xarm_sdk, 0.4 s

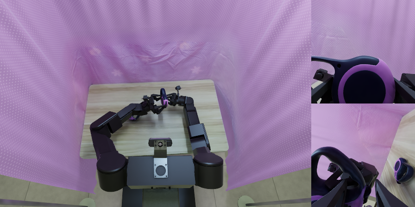R 532 -39 169, 11 98 17, 23 14 -96, 40. L 480 -34 215, 17 -91 38, -98 -12 15, 80. Camera -146 16 1289, 49 0 -87, -1 -100 -1
right.set_servo_cartesian([531.7, -39.2, 168.6, -79.8, -11.9, -8.7])
right.set_gripper_position(340)
left.set_servo_cartesian([479.9, -34.4, 214.7, 21.1, -66.0, 77.7])
left.set_gripper_position(679)

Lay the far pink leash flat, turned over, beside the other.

right.set_servo_cartesian([525.8, -111.1, 166.0, -88.2, -21.2, -13.2])
right.set_gripper_position(356)
left.set_servo_cartesian([481.7, -35.0, 201.6, 14.2, -73.7, 92.7])
left.set_gripper_position(329)
